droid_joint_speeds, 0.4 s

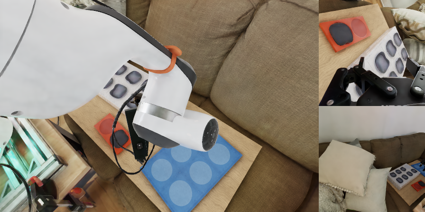R joints -61 58 17 -101 16 111 -35, 376 -212 353, -11 81 -58, 46 56 69, 87. Camera 278 -518 880, 30 42 -86, 70 -71 -11

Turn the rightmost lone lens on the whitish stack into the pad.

[0.17, 0.19, -0.11, 0.37, 0.11, -0.22, 0.73, 0.00]
